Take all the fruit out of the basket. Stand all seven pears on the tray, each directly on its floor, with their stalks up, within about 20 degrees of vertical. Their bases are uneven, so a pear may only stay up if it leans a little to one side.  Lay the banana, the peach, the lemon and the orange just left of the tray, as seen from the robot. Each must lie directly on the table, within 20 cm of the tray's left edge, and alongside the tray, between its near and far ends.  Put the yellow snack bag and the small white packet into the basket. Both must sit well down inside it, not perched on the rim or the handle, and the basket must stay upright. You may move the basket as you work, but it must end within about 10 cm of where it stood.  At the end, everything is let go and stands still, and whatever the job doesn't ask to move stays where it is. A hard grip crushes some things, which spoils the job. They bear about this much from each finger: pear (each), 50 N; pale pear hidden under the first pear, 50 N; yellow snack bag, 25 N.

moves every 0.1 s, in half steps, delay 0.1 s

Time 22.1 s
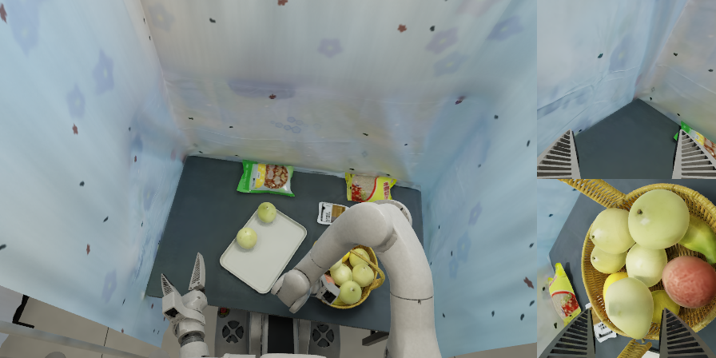C561 R557815343543578545446562443083e567681325 L438787334475537589586466538119e456730175

R511524525
R509528524
R507528516
R505524510
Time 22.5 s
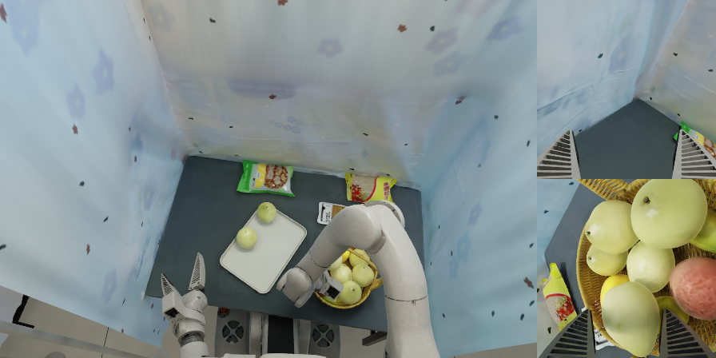C561 R560820347543578546447563443083e565681325 L438787334475537589586466538119e456730175

R500514506498498500493
R498506502498498500493
R500502500500498500487
R500502500500498500487
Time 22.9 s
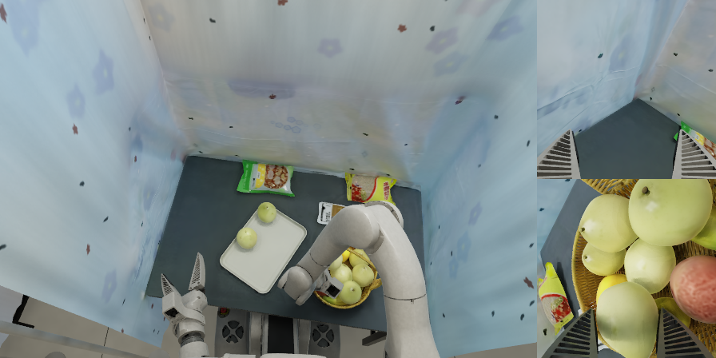C561 R560822348542578545446562443074e565682325 L438787334475537589586466538119e456730175

R500502500500498500487
R500500500500498500493
R500500500500500500493
R498492496500500500493
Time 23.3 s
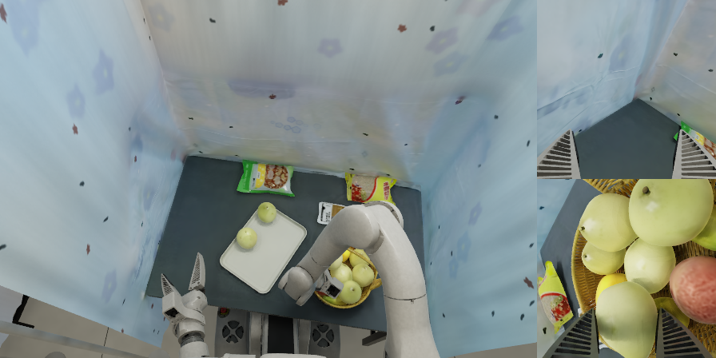C561 R560822348542579546447562442073e565682325 L438787334475537589586466538119e456730175

R494484494
R487466487500498502490
R483452481500496504490
R478428469503492510490e508422470
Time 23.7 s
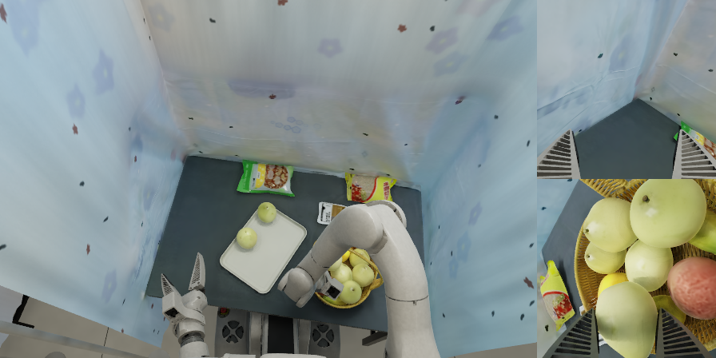C561 R559818346541579546447561441073e566678323 L438787334475537589586466538119e456730175

R472410461503490514490e516398453
R468392458505484522490
R466384456507480528490
R435398481510482544490
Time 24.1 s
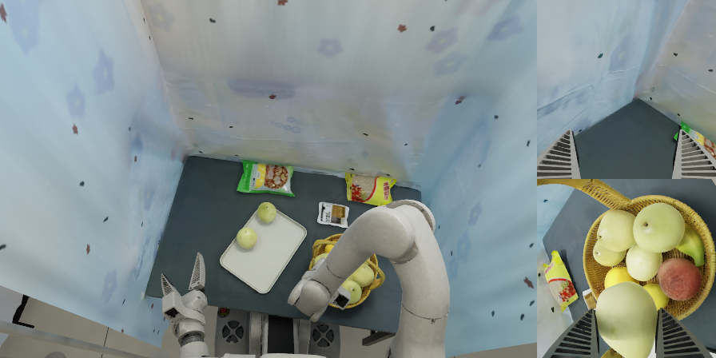C561 R553801336527583550446556437073e573661314 L438787334475537589586466538119e456730175

R404414511513484555490e626434411
R394448544513492559490e611486448
R389474566511496560490
R392500572507498556490
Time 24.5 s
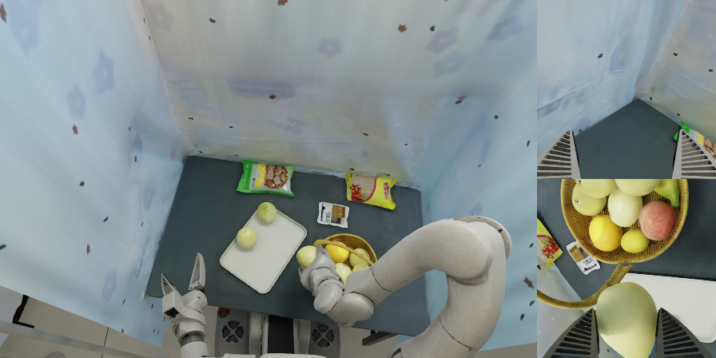C561 R535788341490581558436539434073e594652303 L438787334475537589586466538119e456730175

R396514577505502554490
R402530579505506556490
R408540581505510558490e549658562
R430560574503520558490e547696554
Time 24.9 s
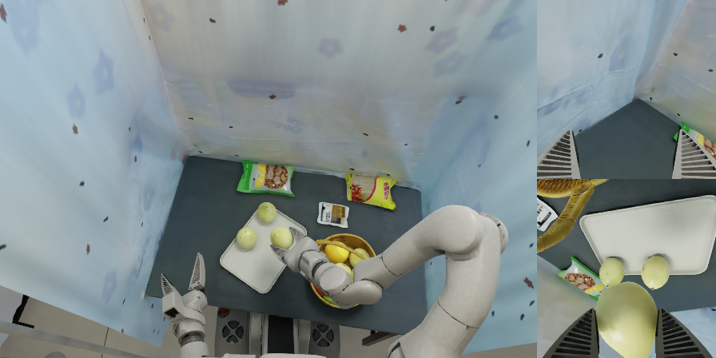C561 R513790358460567563425515436073e604671310 L438787334475537589586466538119e456730175

R454578570501528558490
R485600551499536554490
R506610540499542552490
R515626523496538542490e498720456
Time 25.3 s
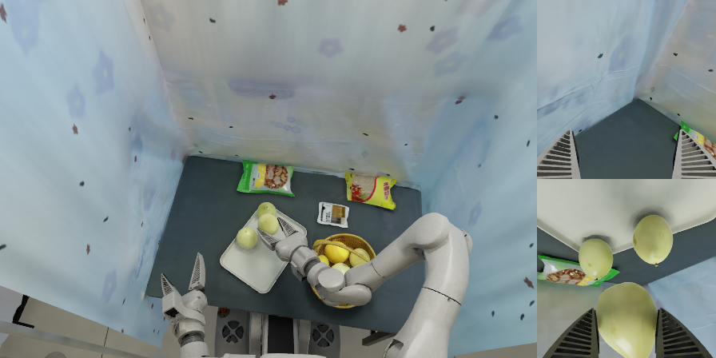C561 R506803373452546575413486453073e610710316 L438787334475537589586466538119e456730175

R517632515496532534490e491698434
R516612503497520520490
R506586494499510510490
R494538496500502506490
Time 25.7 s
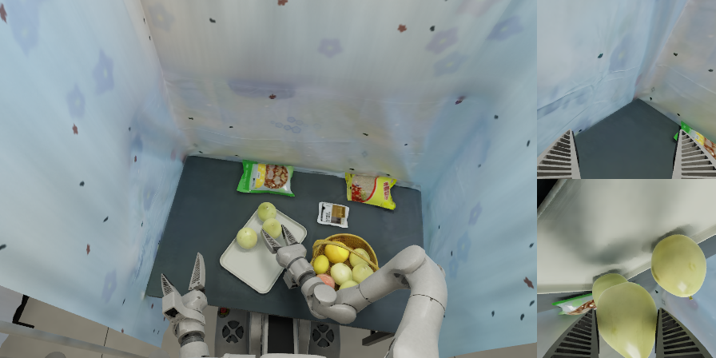C561 R509826377459538583410468470072e608743308 L438787334475537589586466538119e456730175

R492508496e501516488
R496494502
R496494502
R492494502
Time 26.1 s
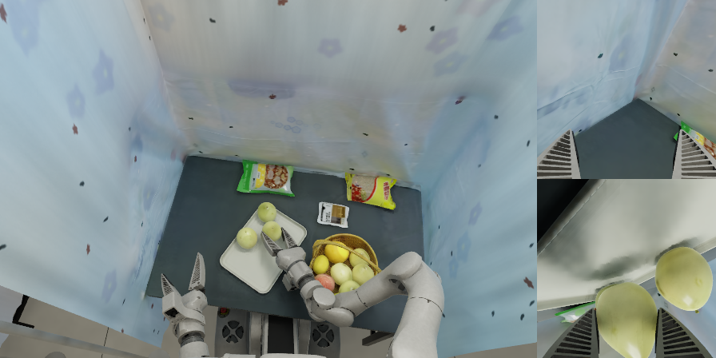C561 R509829376459537583410467470072e607748305 L438787334475537589586466538119e456730175

R492494502
R496496500
hold
hold
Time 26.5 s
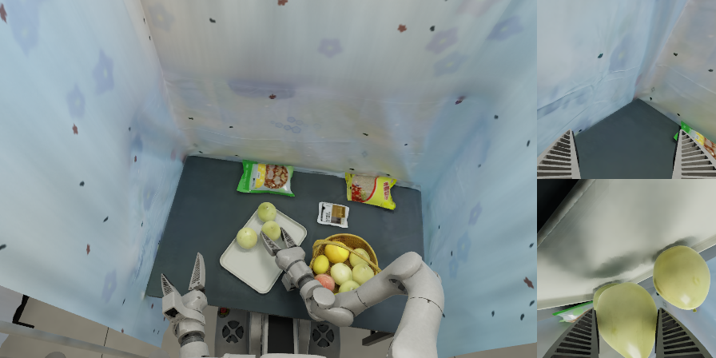C561 R508829377458536583411466470072e607748305 L438787334475537589586466538119e456730175

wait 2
R500510498
R500520494
R498520496
R498514498
R500510502e505516484
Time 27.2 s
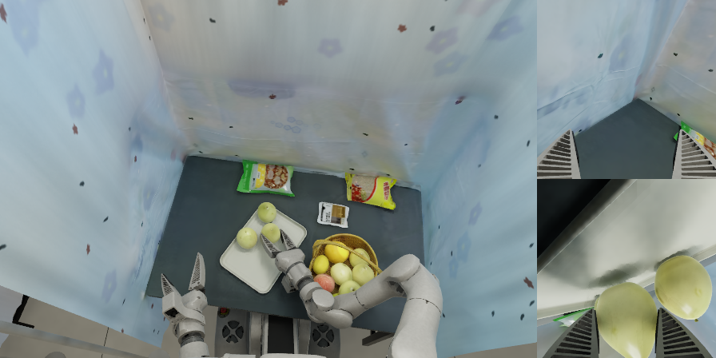C561 R508832375458537583411467469072e607750304 L438787334475537589586466538119e456730175

R502510502e507516482
R506512498498500498515
R502506500500500500515
R500500502500500500511
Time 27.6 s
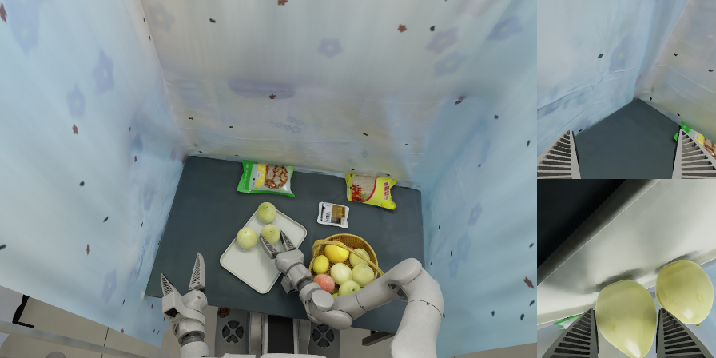C561 R508833375458537583411466470079e607752302 L438787334475537589586466538119e456730175

R504502502
hold
R504502502
R504502500
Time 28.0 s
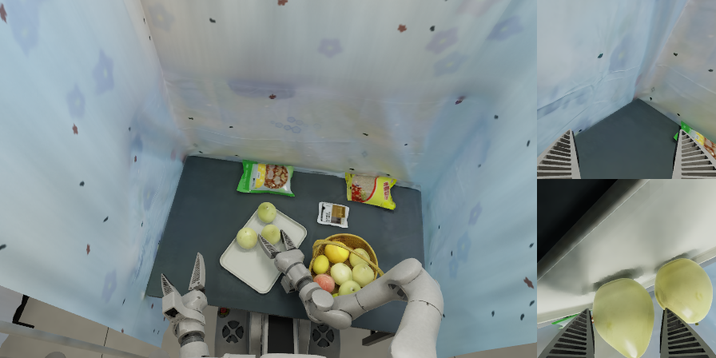C561 R508833376457536583411466469085e608752302 L438787334475537589586466538119e456730175

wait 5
R509486489
R519470477
R522450463496500498500
R526440453490502497500
R510436431475502487500
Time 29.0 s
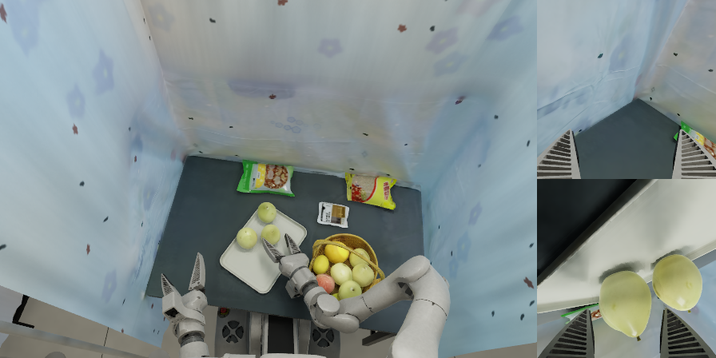C561 R512828369459540582410466472085e612746303 L438787334475537589586466538119e456730175

R496438414461502478500e527420523
R500448418458500472500e514418529
R518462423458500468500
R549466433464498464500
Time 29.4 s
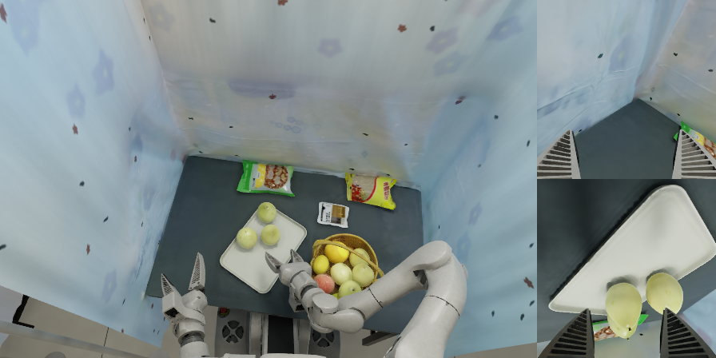C561 R516821351471569566404476484085e617730308 L438787334475537589586466538119e456730175

R573466440470496460500
R600470453474496459500
R606474458478496461500e503398510
R610472464480494459500e494396508
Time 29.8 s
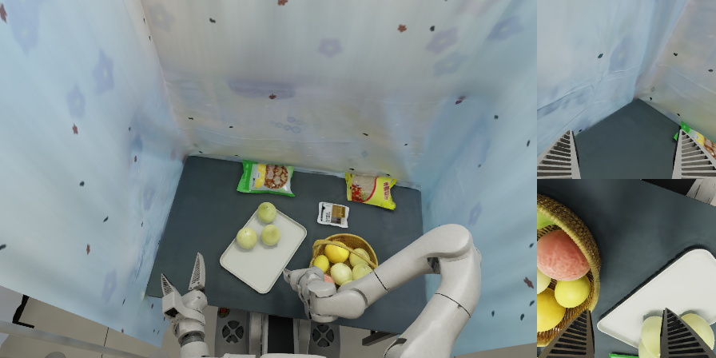C561 R534817336495589546401501486085e617712312 L438787334475537589586466538119e456730175

R610468466480490459500
R605458471476484459500
R601448475474480459500e484396495
R578476490484484471500e478418499
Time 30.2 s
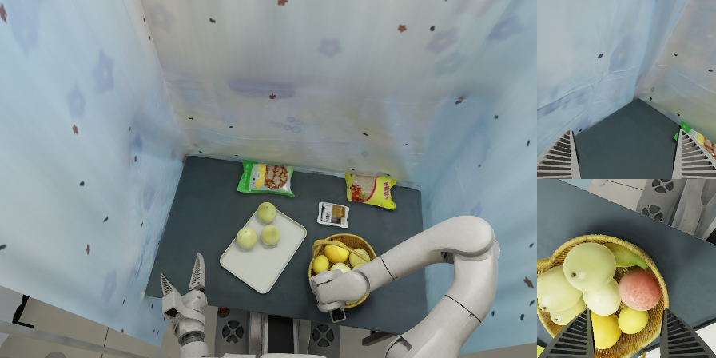C561 R558812325520594528407527476085e616695312 L438787334475537589586466538119e456730175

R556506497493488482500
R528512497496494492500
R504502504e494488500
R496500506e494488500
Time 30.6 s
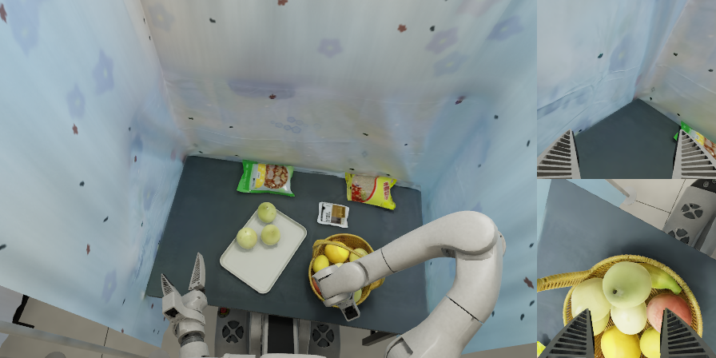C561 R568812323529593523412536468085e614687312 L438787334475537589586466538119e456730175

R498500506
R500500504
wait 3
R508520498500502500500
R516540493498504498500
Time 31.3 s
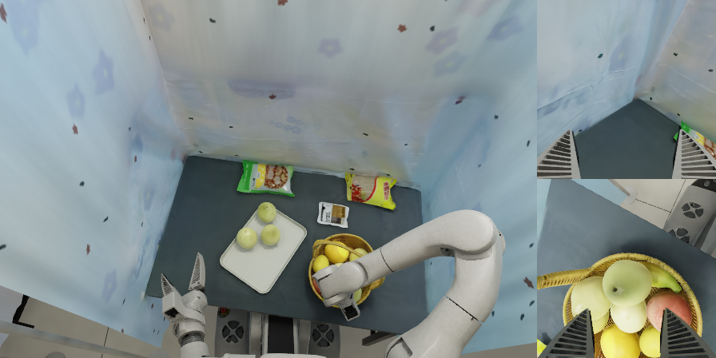C561 R568812323529593523412536468085e613686312 L438787334475537589586466538119e456730175

R517546489e477496515
R515542487496502500500e469484518
R514530497
R516530495
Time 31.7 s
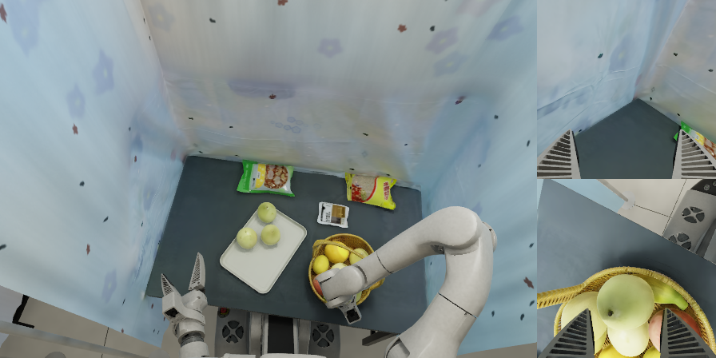C561 R572820321530593520412536469085e610686315 L438787334475537589586466538119e456730175

R513530489e473492515
R509526487e465486518
R506508500500498498493
R500502500500500498493
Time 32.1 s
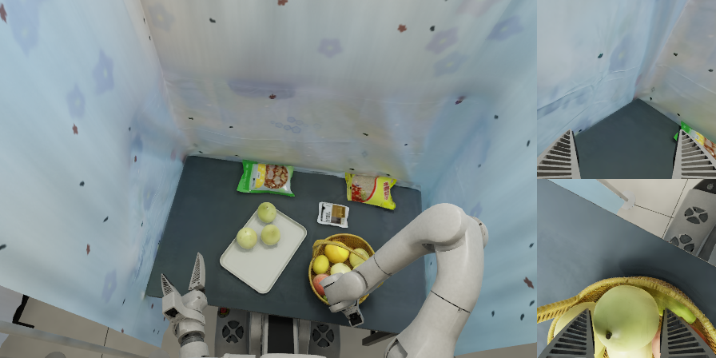C561 R575826320530593520412535469083e607685316 L438787334475537589586466538119e456730175

R498500500500500500487
R498500498500500500487
R498500498500500500493
R498500498500498500493
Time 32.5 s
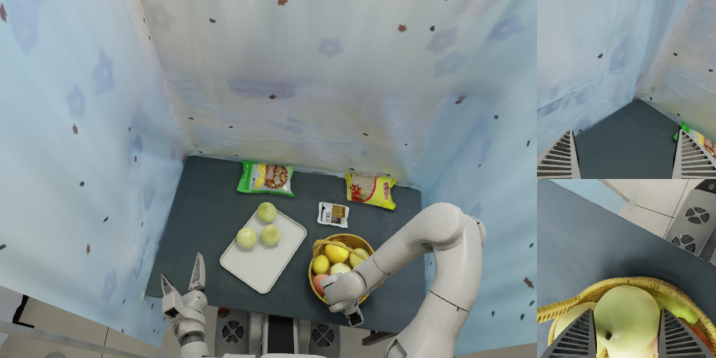C561 R575826320531593520412536470079e606685317 L438787334475537589586466538119e456730175

R494492502500498500493
R490484507
R481472511498496502490
R473464513496494504490e482450493
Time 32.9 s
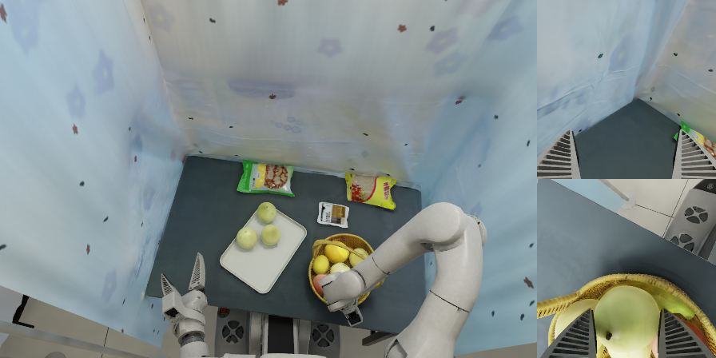C561 R573824320530593520412535469079e605683317 L438787334475537589586466538119e456730175

R445458515494488508490e477442489
R425452518493480512490
R406460507487474517490
R394468499485470521490
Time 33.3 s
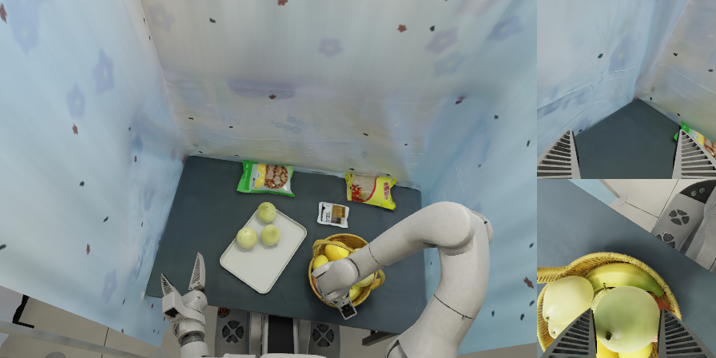C561 R560816322520596517413526458079e602675315 L438787334475537589586466538119e456730175

R390476506485464521490
R391478518489462519490
R411484553499462512490e481518517
R430492578506462508490e481526521
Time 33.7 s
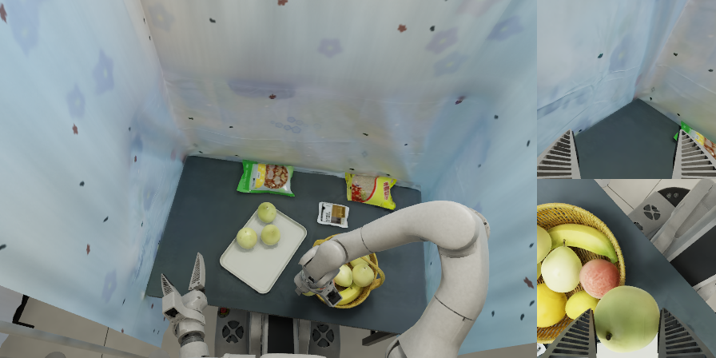C561 R536811326502599513424510435078e599673316 L438787334475537589586466538119e456730175

R461504596512470499490
R482510607513476489490
R494516612513482481490
R500522612513484475490
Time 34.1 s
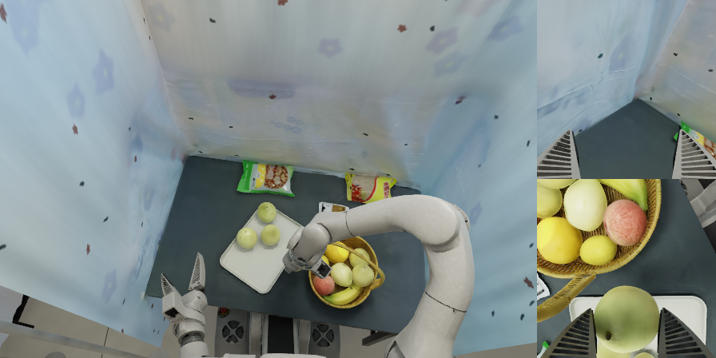C561 R529811347501598521439518423078e591678321 L438787334475537589586466538119e456730175

R506530610511488471490e412550533
R508534608510490469490e407566529
R511554594509490472490
R510568578507492476490
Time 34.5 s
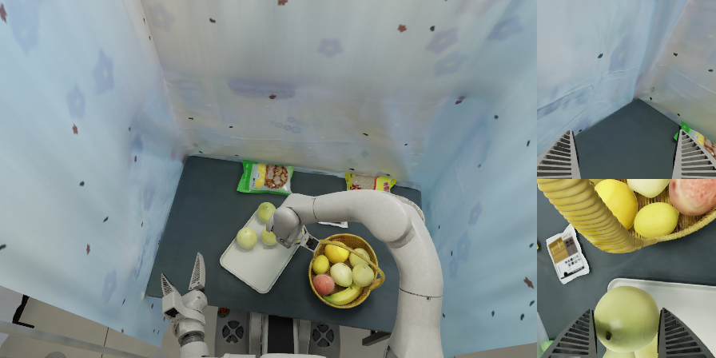C561 R530817371518593531450535421078e574687326 L438787334475537589586466538119e456730175

R508570540501496484490
R501562514500496492490
R504538502e494542502
R504514498e504522502
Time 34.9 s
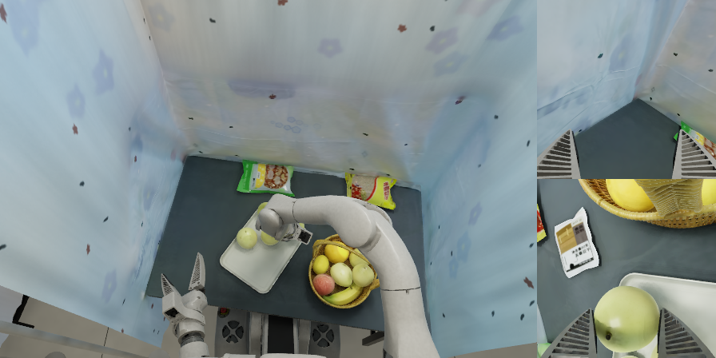C561 R530828380525591534456542420078e564699328 L438787334475537589586466538119e456730175

R504502498
R504498502
hold
hold
hold
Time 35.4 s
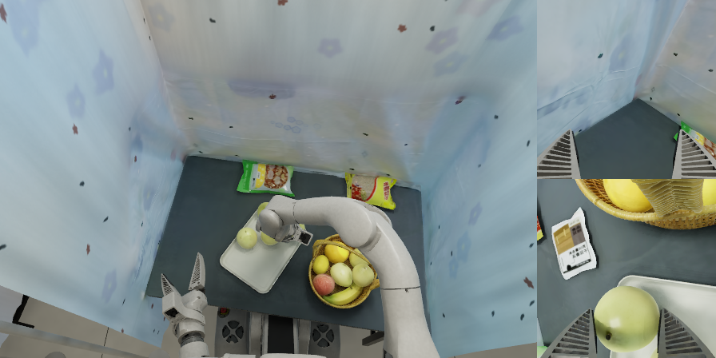C561 R531829379525591533456541420078e565702328 L438787334475537589586466538119e456730175

hold
R500512502502500500490
R500522502504500500490
R498524500
R502522500
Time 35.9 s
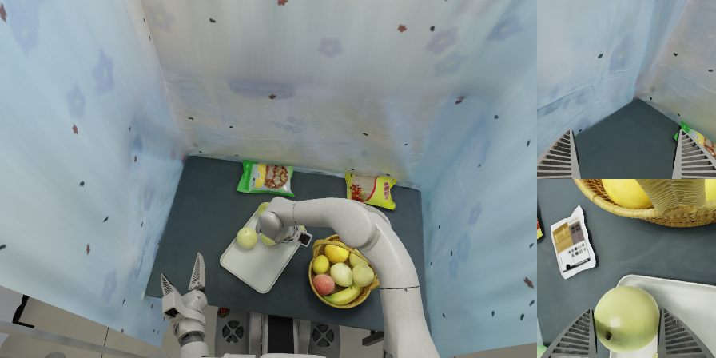C561 R531831380526590535456543421078e565703328 L438787334475537589586466538119e456730175

R502516502e508522502
R502514500e510522501
R502510496500502500515
R502504498500500500515
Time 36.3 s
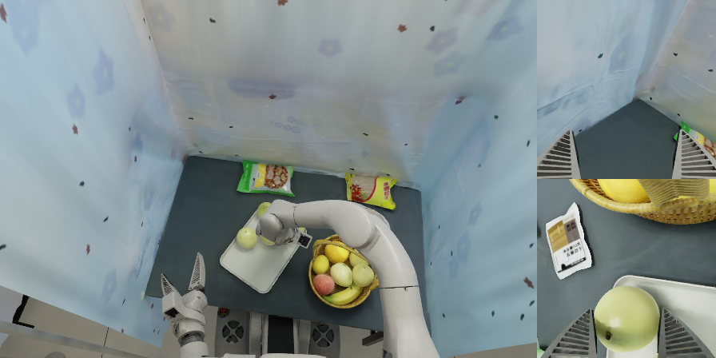C561 R531834380526590535456543421080e565707329 L438787334475537589586466538119e456730175

R498502498500500502511
R498502496
R496500498
R496500500
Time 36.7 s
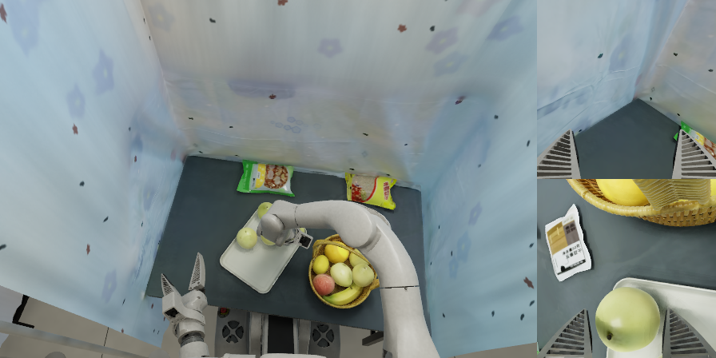C561 R532835380526590535456543421091e566707329 L438787334475537589586466538119e456730175

hold
hold
hold
hold
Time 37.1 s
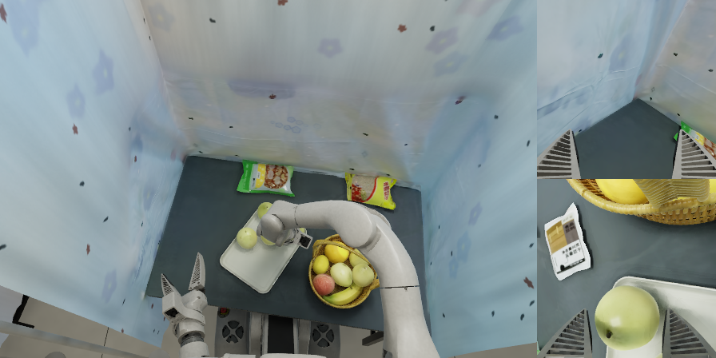C561 R531835380525590535456543421091e566707329 L438787334475537589586466538119e456730175

hold
R497484490
R497466480
R496452470496498498500
R498444462494496498500
R505436438488492495500
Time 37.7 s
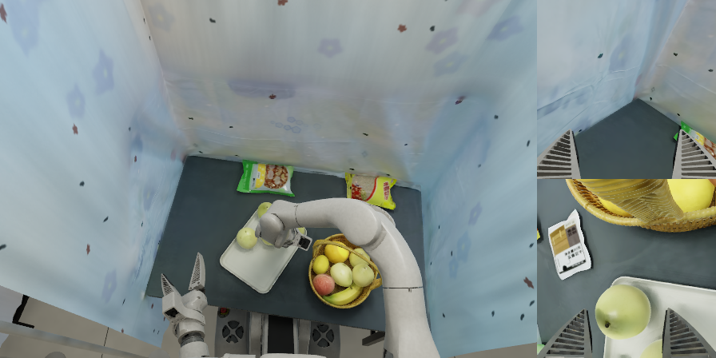C561 R530828375525591534457542420091e567701328 L438787334475537589586466538119e456730175

R508432419482488493500
R509442403476482493500e514458495
R514454393470478492500e512470495
R524464387465478488500
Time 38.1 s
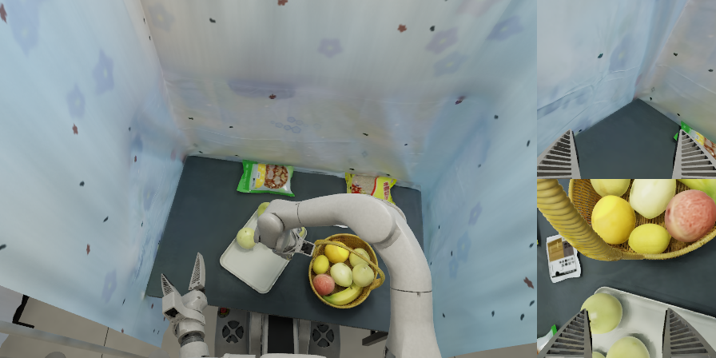C561 R529816357525594523467530411091e569691327 L438787334475537589586466538119e456730175

R526462392467476486500
R539456398473474481496
R549452403477474477500e469454486
R574462424482474469494e451454483
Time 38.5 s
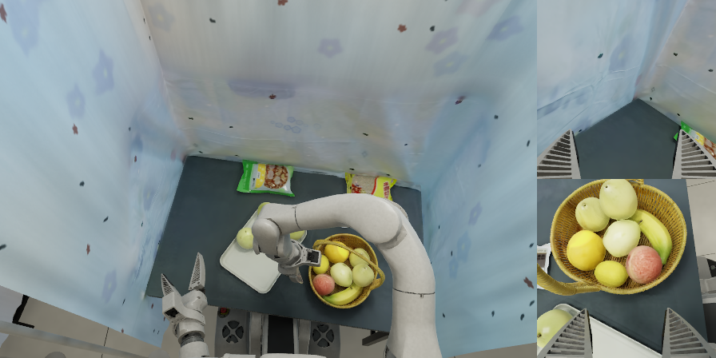C561 R535808334532595507485512402088e567687326 L438787334475537589586466538119e456730175

R600474455492472460500
R615504486500474458500
R617528508502478458500
R607540516502482464500
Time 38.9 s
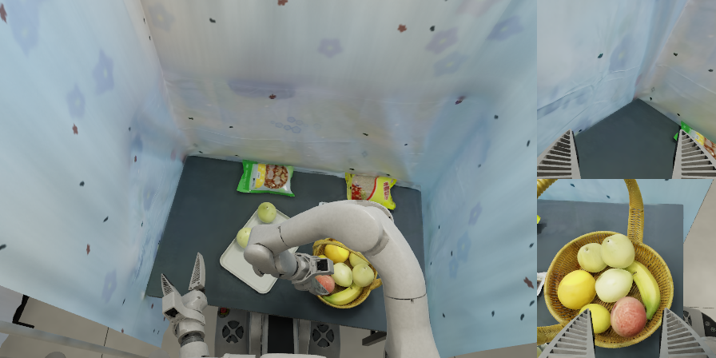C561 R554806327554584510505508400084e557683324 L438787334475537589586466538119e456730175

R599546519502484470500e458542498
R577540514501488480500e476530499
R552534507499492490500
R528520503
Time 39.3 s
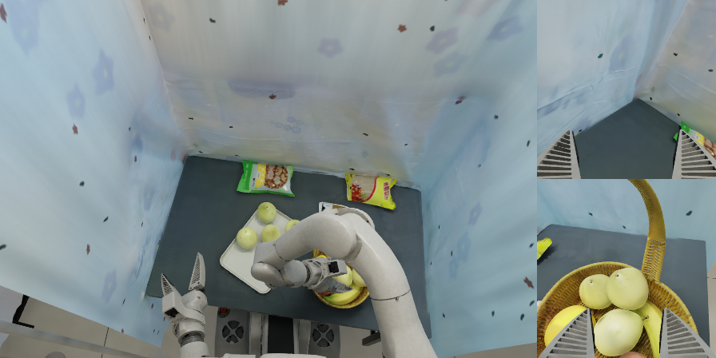C561 R572814331567572517516508402084e551690324 L438787334475537589586466538119e456730175

R510510497
R504504500
R504502500
R504500500
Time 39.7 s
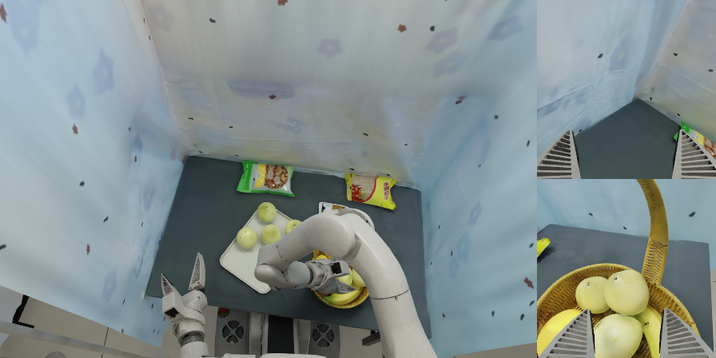C561 R574816331567572517517508402084e552692325 L438787334475537589586466538119e456730175

R504500502
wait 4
R520512505
R536526508500500498500
R536532502
R530530500
R528526503
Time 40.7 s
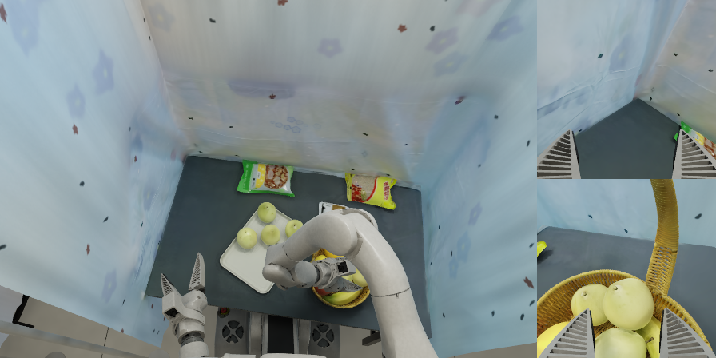C561 R581820333568571518517508402084e555695326 L438787334475537589586466538119e456730175

R528524503e510508503
R524522501e506504502
R518518499
R508510498500502500493
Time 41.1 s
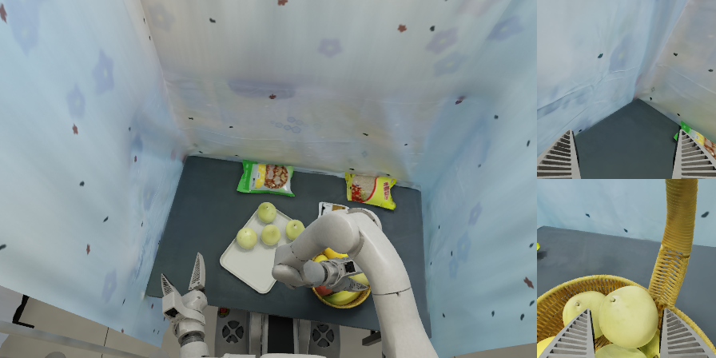C561 R587824335568571518517508402084e558697327 L438787334475537589586466538119e456730175

R502504496500502500493
R498502498500500500487
R498502496500500500487
R498502498500502502487
